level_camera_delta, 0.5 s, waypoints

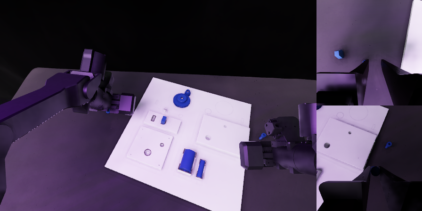R 284 470 181, -1 89 46, 100 0 2, 14. L -159 494 351, 5 89 46, 99 0 -12, 23. Camera 540, 0 82 58, 100 0 0

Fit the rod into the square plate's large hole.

R500500500500500500496 L479502501500498500499
